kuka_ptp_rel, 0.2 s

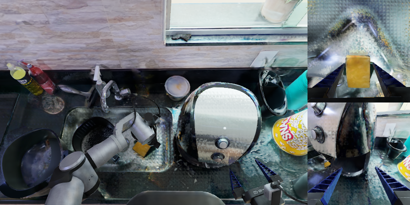R joints 64 -46 -13 -138 5 -16 -46, 249 -310 290, 93 29 -25, 30 -96 1, 103. L joints -56 21 -55 -64 47 71 74, 421 54 36, 14 -10 -98, -57 -82 0, 91. Camera 139 -2 1027, 45 2 -89, 0 -100 -3

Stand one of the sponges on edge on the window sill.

L: PTP_REL {A1 0.14, A2 0.10, A3 0.01, A4 -0.06, A5 0.05, A6 -0.22, A7 0.52}
L: GRIP(48.9)
